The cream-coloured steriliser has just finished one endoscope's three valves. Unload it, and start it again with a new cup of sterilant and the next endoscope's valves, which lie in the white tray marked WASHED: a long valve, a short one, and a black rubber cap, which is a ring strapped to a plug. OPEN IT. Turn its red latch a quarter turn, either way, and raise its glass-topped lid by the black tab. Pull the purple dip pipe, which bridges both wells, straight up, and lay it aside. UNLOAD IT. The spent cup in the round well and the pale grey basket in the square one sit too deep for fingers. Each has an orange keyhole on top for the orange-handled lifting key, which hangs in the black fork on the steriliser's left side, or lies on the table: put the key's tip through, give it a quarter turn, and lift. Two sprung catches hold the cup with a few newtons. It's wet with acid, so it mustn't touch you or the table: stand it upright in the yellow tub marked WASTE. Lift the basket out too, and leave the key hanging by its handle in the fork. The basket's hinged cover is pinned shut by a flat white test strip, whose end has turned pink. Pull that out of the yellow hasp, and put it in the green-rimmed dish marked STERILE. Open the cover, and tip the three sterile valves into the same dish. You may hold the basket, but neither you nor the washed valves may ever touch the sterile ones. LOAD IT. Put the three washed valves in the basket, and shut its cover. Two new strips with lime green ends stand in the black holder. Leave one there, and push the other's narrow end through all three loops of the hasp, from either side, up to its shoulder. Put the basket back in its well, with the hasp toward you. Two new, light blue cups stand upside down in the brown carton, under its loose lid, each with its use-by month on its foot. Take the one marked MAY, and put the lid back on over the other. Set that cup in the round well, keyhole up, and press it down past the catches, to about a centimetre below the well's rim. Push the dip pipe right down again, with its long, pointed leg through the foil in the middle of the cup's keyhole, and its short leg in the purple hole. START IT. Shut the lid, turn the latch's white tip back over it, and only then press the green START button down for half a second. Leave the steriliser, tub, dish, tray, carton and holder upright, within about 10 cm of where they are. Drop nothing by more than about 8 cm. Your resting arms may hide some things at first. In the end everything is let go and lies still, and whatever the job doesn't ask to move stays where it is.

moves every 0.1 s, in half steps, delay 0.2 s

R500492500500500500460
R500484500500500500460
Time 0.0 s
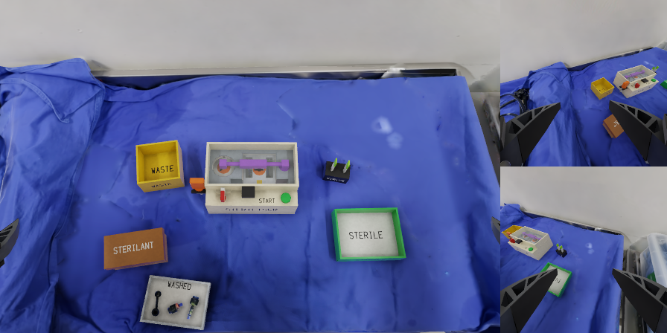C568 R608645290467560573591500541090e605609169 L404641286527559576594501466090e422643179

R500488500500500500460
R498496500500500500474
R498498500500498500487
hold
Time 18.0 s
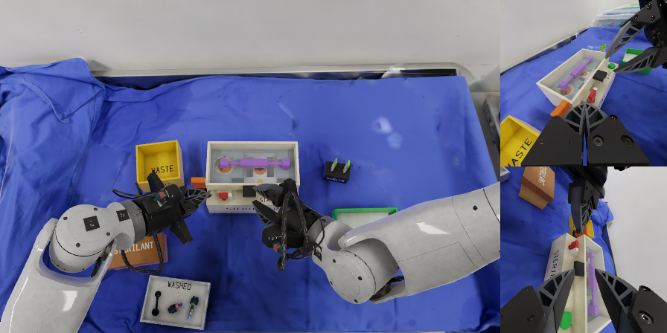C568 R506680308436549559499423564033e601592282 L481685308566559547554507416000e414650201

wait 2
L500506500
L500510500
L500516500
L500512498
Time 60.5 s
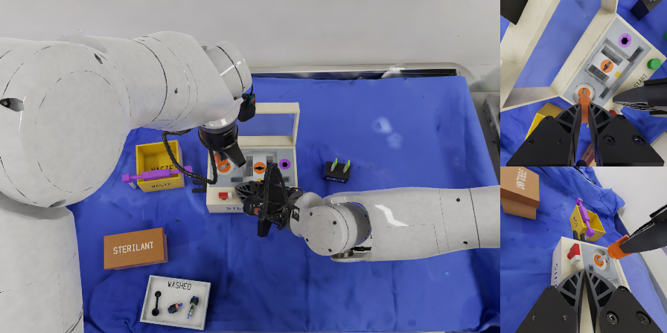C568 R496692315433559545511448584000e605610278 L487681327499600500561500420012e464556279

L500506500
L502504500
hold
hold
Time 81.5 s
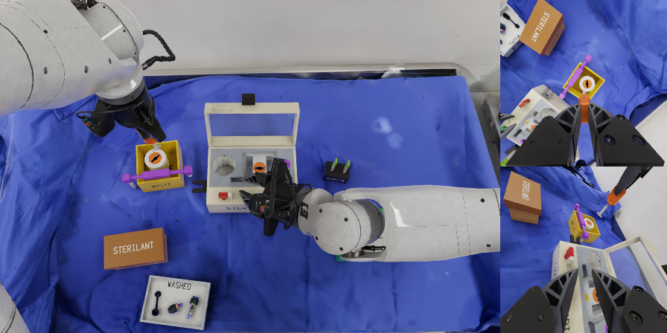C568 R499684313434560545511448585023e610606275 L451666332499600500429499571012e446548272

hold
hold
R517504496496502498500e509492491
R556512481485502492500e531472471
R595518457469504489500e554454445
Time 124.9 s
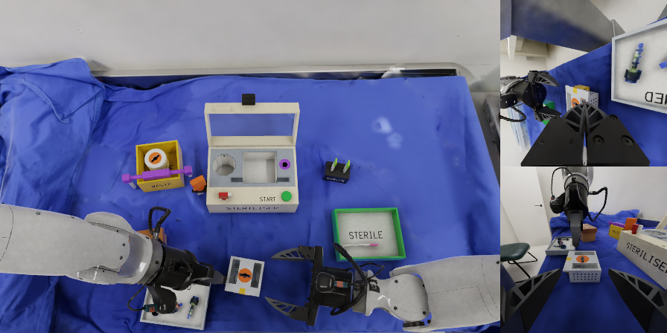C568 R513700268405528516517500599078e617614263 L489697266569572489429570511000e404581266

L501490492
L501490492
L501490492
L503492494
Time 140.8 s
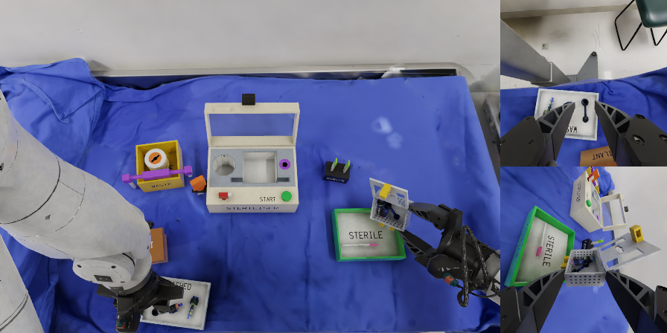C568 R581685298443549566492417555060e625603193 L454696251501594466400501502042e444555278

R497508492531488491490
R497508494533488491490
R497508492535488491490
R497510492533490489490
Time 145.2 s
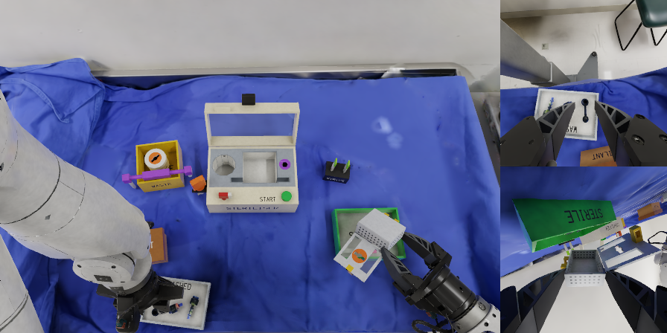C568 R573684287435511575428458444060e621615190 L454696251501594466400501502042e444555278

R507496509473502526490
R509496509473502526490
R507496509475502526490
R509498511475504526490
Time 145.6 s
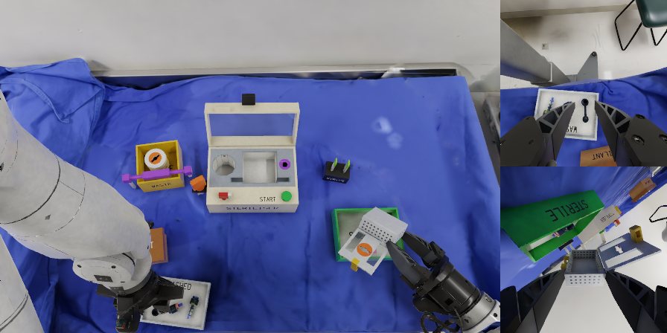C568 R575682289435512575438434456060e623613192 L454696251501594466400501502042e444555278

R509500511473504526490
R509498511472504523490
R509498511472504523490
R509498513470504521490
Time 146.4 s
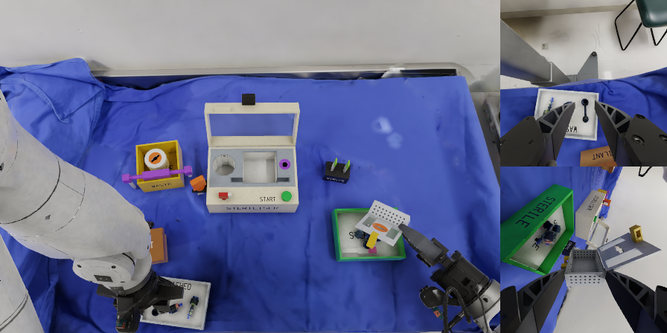C568 R579682293436521574466406496060e625609194 L454696251501594466400501502042e444555278

R501496506481504508490
R503498508473508511490
R501494506483506508490
R502492504479506506490
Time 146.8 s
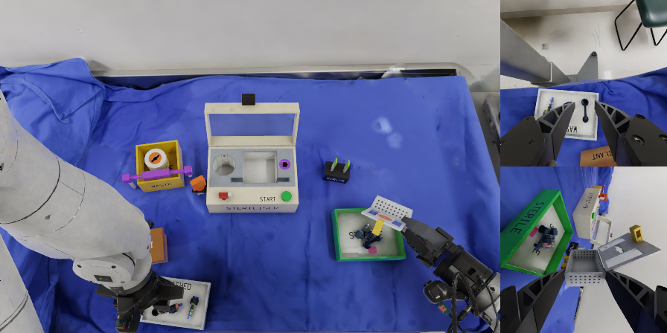C568 R580682295437528573474404514060e625606194 L454696251501594466400501502042e444555278

R504494504469508509490
R503488508469510511490
R503490508467512511490
R501492506467512511490
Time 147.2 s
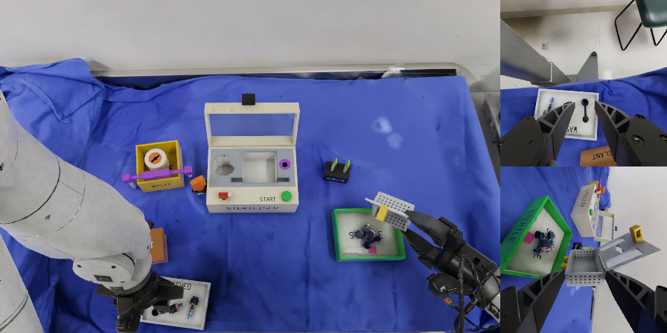C568 R580681296440538570482408535060e625603192 L454696251501594466400501502042e444555278

R499490506469512511490
R502492504469514511490
R502494504471516509490
R502494502471518509490
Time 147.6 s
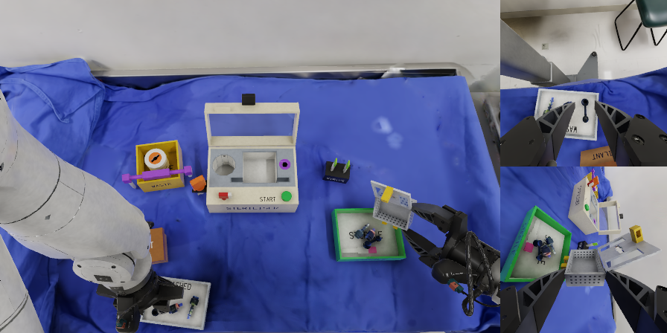C568 R581680298443550565495419558060e625600191 L454696251501594466400501502042e444555278

R502494502471518511490
R502494502471518511490
R502496502471518509490
R500496504475516508490
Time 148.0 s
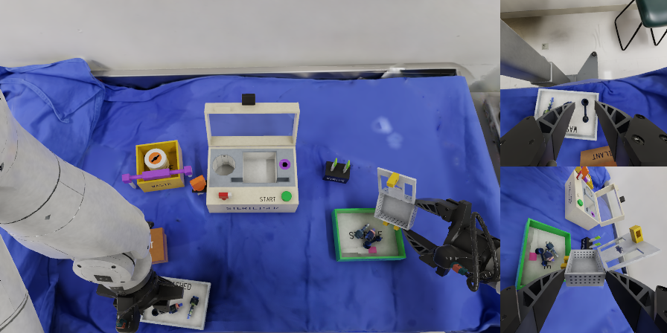C568 R582680298449562560512437576060e625598192 L454696251501594466400501502042e444555278

R500496504477514508490
R498496502487506505490
R496494504
R496498502
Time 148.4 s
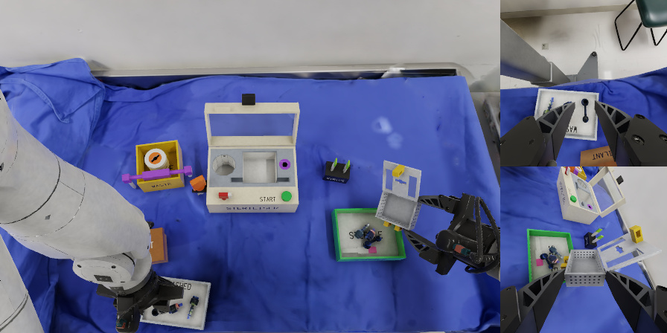C568 R583680298451567555522448583060e625598193 L454696251501594466400501502042e444555278

hold
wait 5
R451496487497490512490e506492517
R364490453489472533490e519482548
R345488437484468539490e521482556
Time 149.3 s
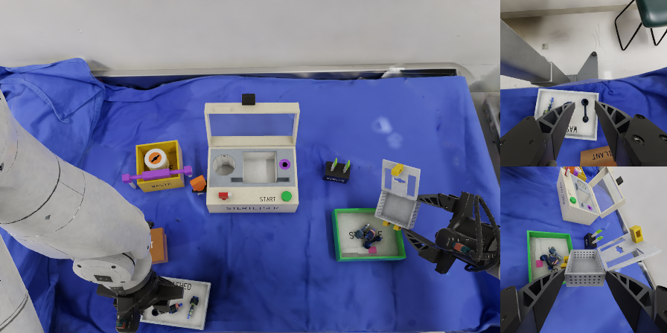C568 R579679297447566554521449583060e626597195 L454696251501594466400501502042e444555278

R417496462490482521490e511494533
R481500490498496504490
hold
hold
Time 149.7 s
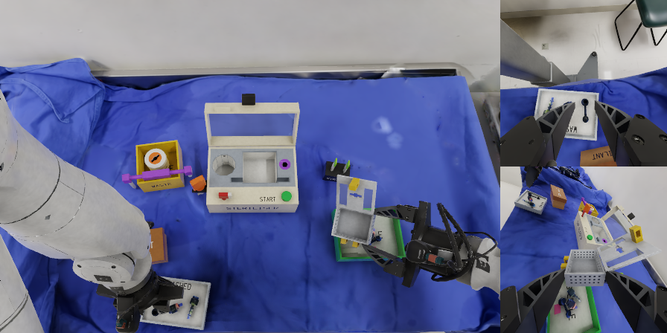C568 R559678290430558541517458589060e629595202 L454696251501594466400501502042e444555278

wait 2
R496504500498500502490e501500506
R480510498495496506490e507504527
R460522496493492511490e513506551
R444532493490490517490e517512576
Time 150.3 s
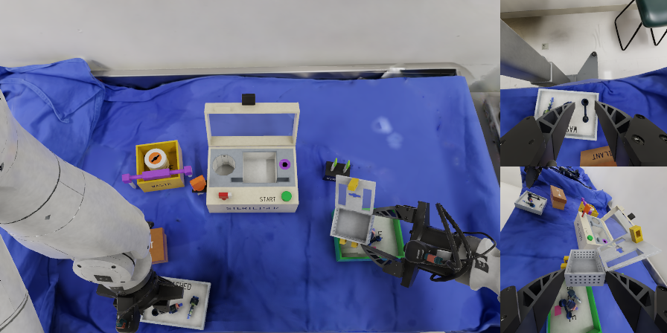C568 R557678290429558540517459590060e630596205 L454696251501594466400501502042e444555278

R427542485488490521490e515518596
R414550478484490525490e508528609
R405554469479488526490e499540618
R401558462479488526490e486550619
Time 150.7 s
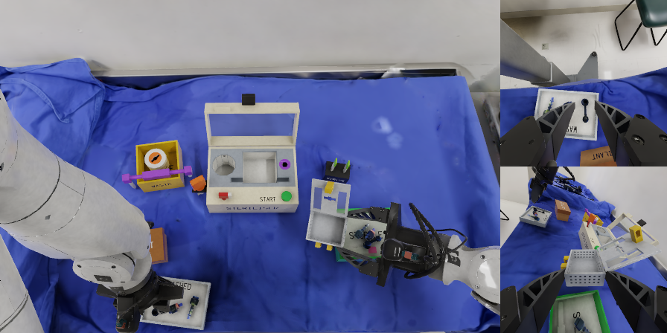C568 R543684288418548531517468593060e631600222 L454696251501594466400501502042e444555278

R400556456480492524490e475558614
R403556446476492520490e466560607
R407548445478492520490e457562594
R417544446480494518490e454560578
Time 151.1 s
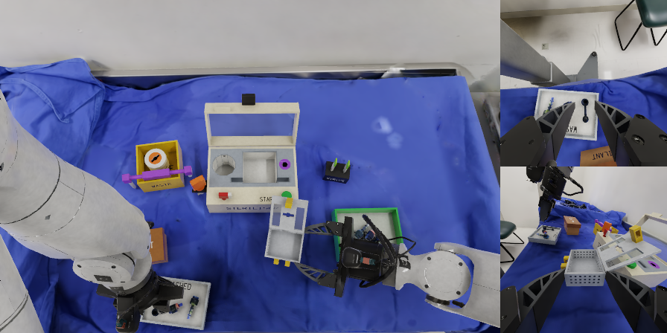C568 R522694280409536521516485598060e628610243 L454696251501594466400501502042e444555278

R431538449483496512490e456554560
R448528459487496509490e464540541
R468518475491498505490e478526524
R489512489e489512509
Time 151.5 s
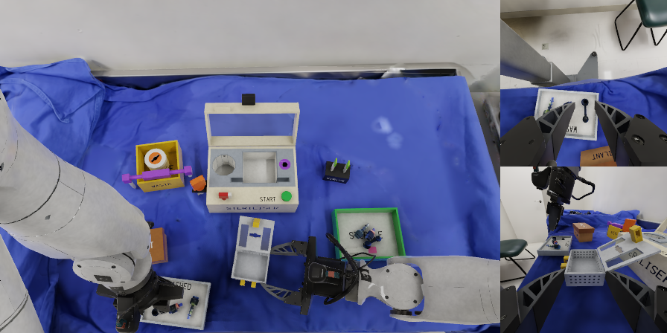C568 R508701271405528515515498599060e620619256 L454696251501594466400501502042e444555278

R498506496
R502504498
hold
hold
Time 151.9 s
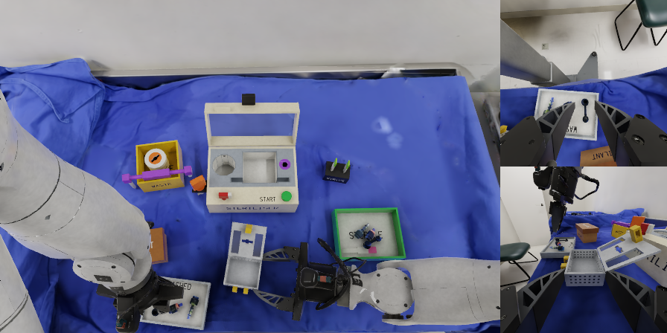C568 R506702270405528514515500599060e618622258 L454696251501594466400501502042e444555278

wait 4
R500502500
R500506500
R498508500
R498508500
R500504502
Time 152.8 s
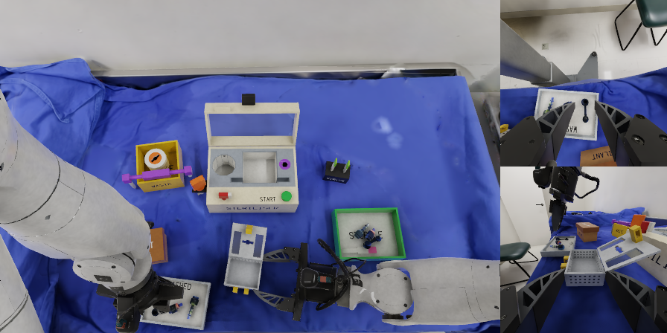C568 R506703270405528514514500599060e618622259 L454696251501594466400501502042e444555278

R500504504
R500506504
R500506502
R500506504
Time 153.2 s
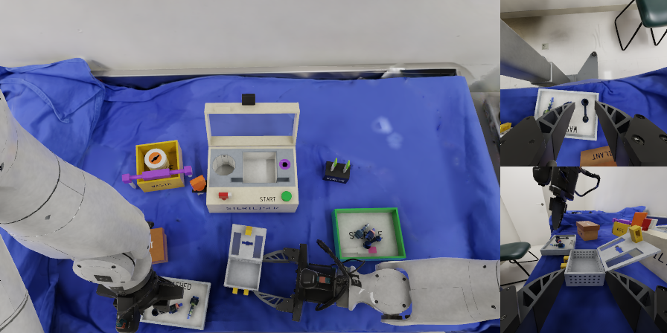C568 R506704269405528514514500599060e617623259 L454696251501594466400501502042e444555278

R498504504
R498502504
hold
hold
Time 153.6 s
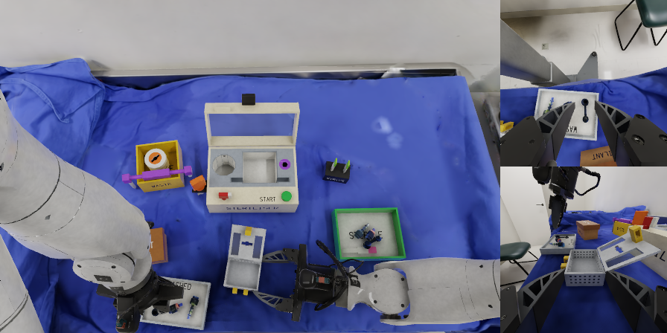C568 R506705270405528514514500599060e617624259 L454696251501594466400501502042e444555278

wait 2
L498510500500500502493
L498520498500500502493
L500526498498502502490
L500530496498502502493
L500532498
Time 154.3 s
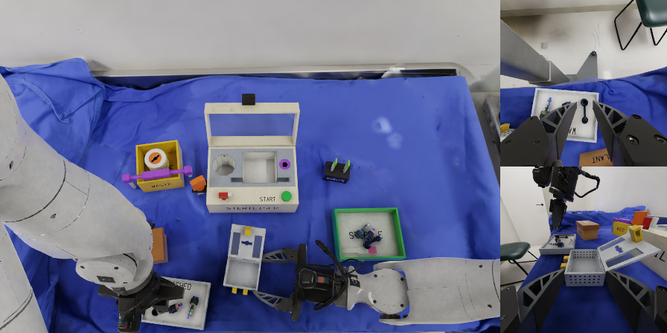C568 R506705270405528514515500599060e617624259 L454699251500594466400500502033e444558280

L498520496
L500514498
L500516500
L500514500
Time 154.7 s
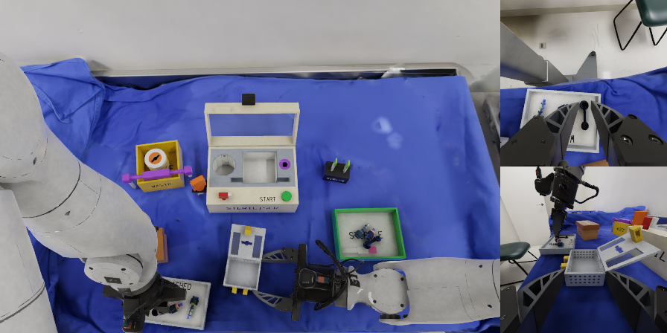C568 R506705270405528514515500599060e617624259 L454704250499594466400500502030e445563283

L500510500
L502506500500500500471
L502502500500500500471
L500500502500500500485
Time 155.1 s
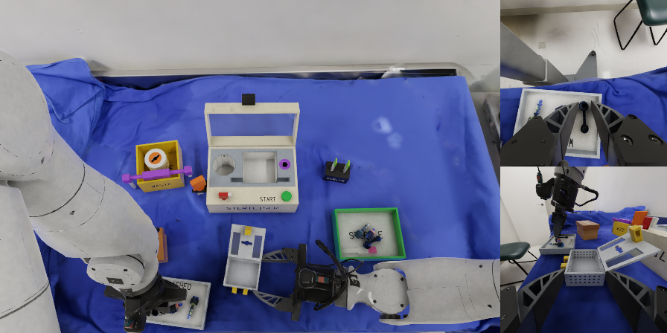C568 R506705270405528514515500599060e617624259 L454706250499594465400500502016e445565284

L500500502500500500486
L500500502500500500486
L500500502500500500486
L500492502
L500482500
L500466498
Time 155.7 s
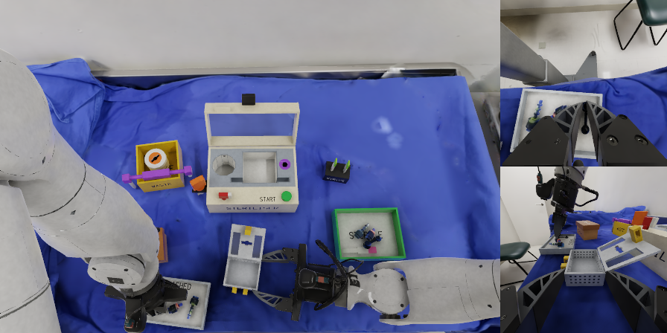C568 R506705270405528514515500599060e617624259 L454706251499594465400500502015e445564283

L500454500
L515440509
L531430515
L536436518
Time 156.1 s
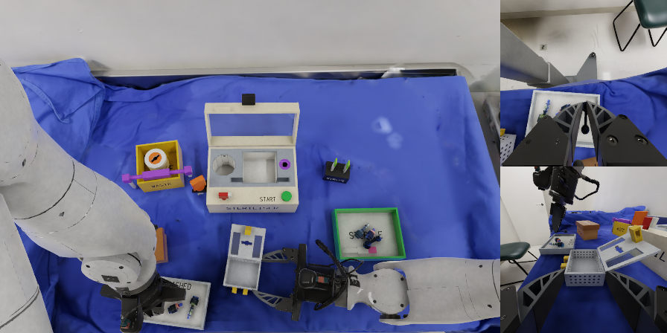C568 R506705270405528514515500599060e617624259 L455697250499593464400500502015e446556278

L531444517
L521458512
L515470511
L508486505
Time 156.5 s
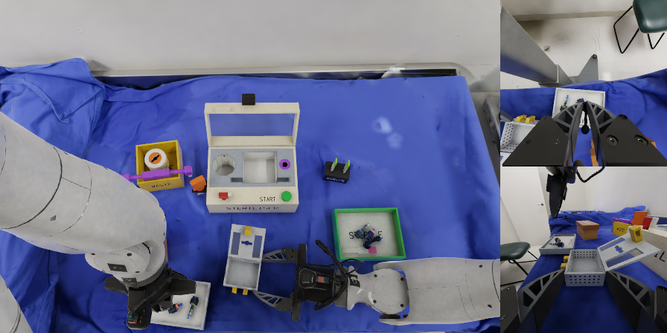C568 R506705270405528514515500599060e617624259 L461685253499594465400500502015e448546271

L502496500
hold
hold
hold
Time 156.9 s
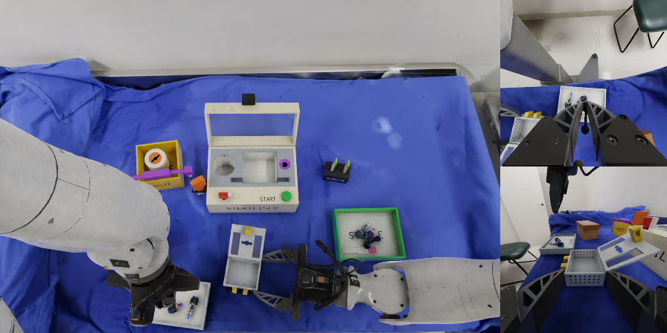C568 R506705270405528514515500599060e617624259 L462684253499594465400500502015e448544269

L511506507502498498490e495506506
L541524528506492497490e488526525
L582544546511480493490e477556548
L616554551511468491490e468580563
L629552543503458492490e464600565
L628542526494452495490e464608559
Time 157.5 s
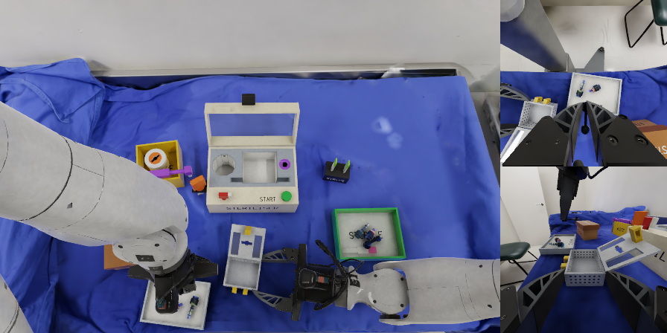C568 R506705270405528514515500599060e617624259 L480692264507597475401503484015e444555277

L609530511486450499490e467604547
L585516496482456498490e473588532
L551508493486470499490e480558516
L523504494494488499490e491526507
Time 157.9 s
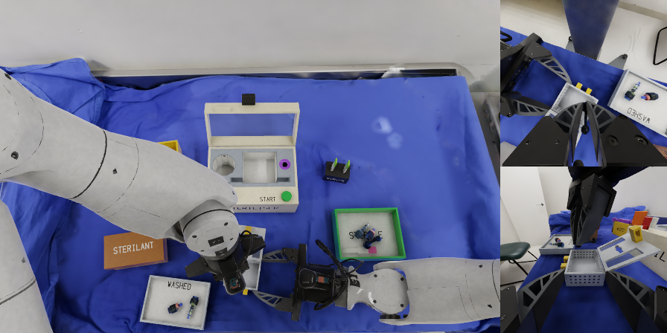C568 R506705270405528514515500599060e617624259 L498697268515595472411501455015e439569285

L506502499
hold
hold
hold
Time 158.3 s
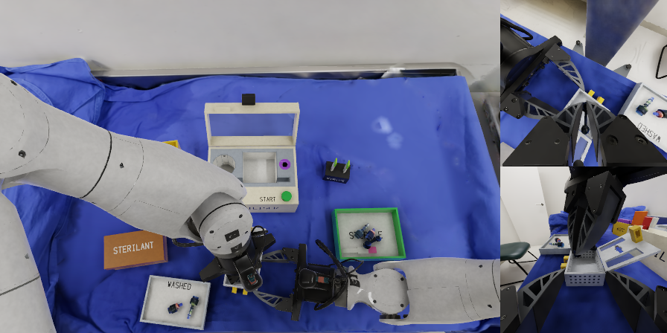C568 R506705270405528514515500599060e617624259 L500698267516594471413500450015e438575286

L498506500
L496514500
L496524500
L498528498
L498526498
L498524500
